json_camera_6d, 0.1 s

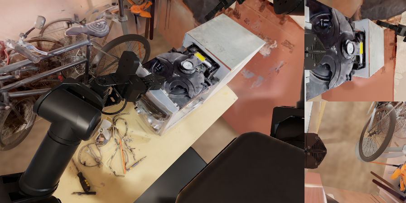R 290 -441 786, -34 9 94, 66 -68 31, 0. L 33 -80 566, 67 -24 70, 59 74 -32, 0. Camera 816, 0 -42 -91
{"right": {"position": [0.290, -0.441, 0.786], "rotation": [-0.669, -0.723, -0.173, 0.661, -0.685, 0.308], "gripper": 0.000}, "left": {"position": [0.033, -0.080, 0.566], "rotation": [0.447, -0.628, -0.637, 0.592, 0.741, -0.316], "gripper": 0.000}}

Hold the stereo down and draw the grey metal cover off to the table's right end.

{"right": {"position": [0.300, -0.434, 0.789], "rotation": [-0.673, -0.724, -0.152, 0.663, -0.681, 0.310], "gripper": 0.000}, "left": {"position": [0.024, -0.071, 0.580], "rotation": [0.458, -0.655, -0.600, 0.606, 0.725, -0.328], "gripper": 0.000}}
